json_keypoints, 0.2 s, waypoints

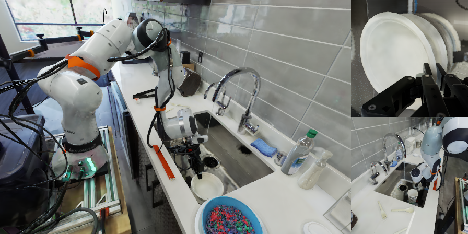R 469 -142 45, 5 -59 -80, -6 80 -59, 12. Camera 105 -601 774, 35 76 -55, 92 -39 5
{"arm": {"points": [463.4, -71.1, 141.9, 470.3, -155.2, 55.0, 468.5, -129.3, 35.8]}}

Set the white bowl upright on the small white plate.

{"arm": {"points": [461.8, -72.1, 142.4, 469.3, -164.6, 62.0, 466.4, -123.1, 30.8]}}
